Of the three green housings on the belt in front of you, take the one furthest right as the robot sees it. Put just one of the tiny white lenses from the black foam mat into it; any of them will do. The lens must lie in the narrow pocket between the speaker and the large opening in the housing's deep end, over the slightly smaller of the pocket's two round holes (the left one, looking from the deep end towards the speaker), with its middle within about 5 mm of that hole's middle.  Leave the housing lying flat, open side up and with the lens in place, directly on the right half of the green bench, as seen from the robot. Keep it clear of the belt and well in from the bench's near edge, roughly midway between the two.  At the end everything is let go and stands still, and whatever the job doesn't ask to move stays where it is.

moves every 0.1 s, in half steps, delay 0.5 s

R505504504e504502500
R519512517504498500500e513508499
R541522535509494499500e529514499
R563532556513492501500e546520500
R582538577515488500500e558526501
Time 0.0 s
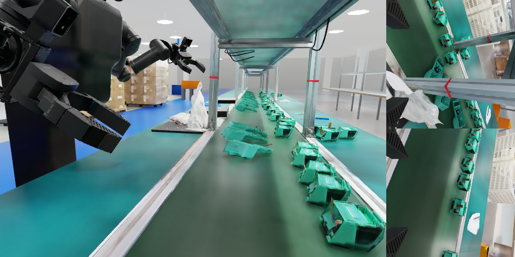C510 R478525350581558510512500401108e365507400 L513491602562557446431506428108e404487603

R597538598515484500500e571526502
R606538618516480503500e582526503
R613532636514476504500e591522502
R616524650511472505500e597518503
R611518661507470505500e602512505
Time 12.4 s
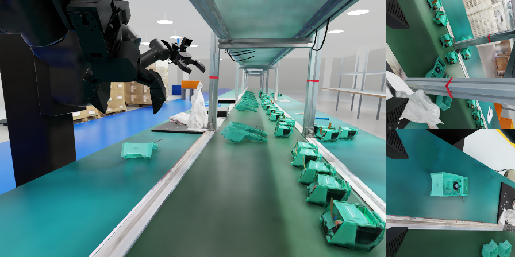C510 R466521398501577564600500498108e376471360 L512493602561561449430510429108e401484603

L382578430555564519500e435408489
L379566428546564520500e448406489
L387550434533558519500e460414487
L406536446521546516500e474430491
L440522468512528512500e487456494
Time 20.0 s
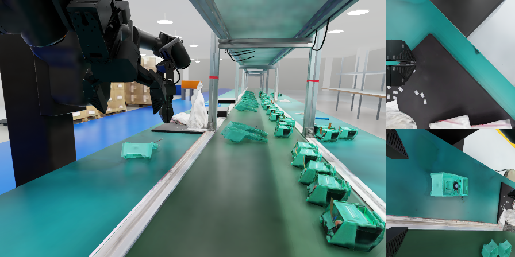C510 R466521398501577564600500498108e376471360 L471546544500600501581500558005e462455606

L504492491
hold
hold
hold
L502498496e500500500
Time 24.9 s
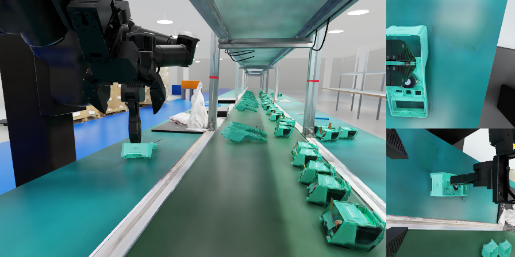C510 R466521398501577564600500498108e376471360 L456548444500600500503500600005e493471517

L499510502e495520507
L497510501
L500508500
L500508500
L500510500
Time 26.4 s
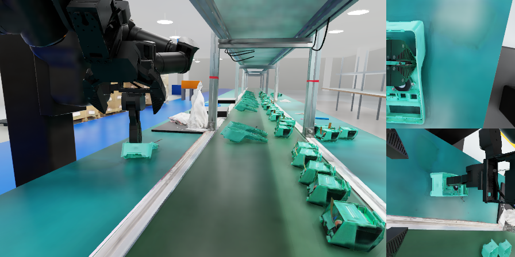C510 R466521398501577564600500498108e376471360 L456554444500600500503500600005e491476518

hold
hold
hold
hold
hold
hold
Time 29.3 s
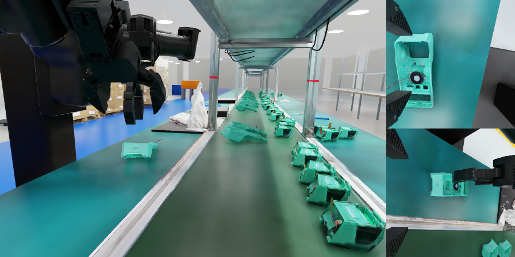C510 R466521398501577564600500498108e376471360 L456535444499600500503500600092e495465517

hold
hold
hold
hold
hold
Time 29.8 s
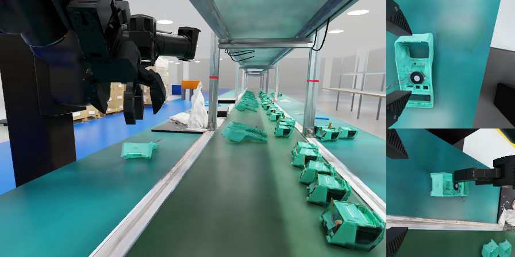C510 R466521398501577564600500498108e376471360 L456535444500600500503500600092e495465517

done
